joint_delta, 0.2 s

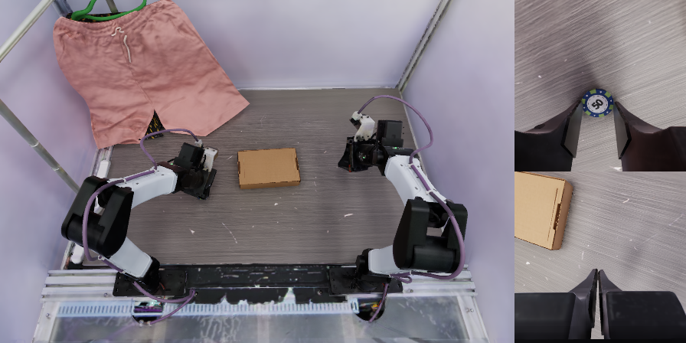R joints -7 80 50 -23 -29 -10, 332 -267 112, 57 42 -70, 32 -91 -28, 0. L joints -23 91 44 -17 -1 0, 289 181 17, 41 -18 -89, -39 -92 0, 39. Camera -170 -9 944, 50 0 -87, -1 -100 -1

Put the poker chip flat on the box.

L501475527447500501494
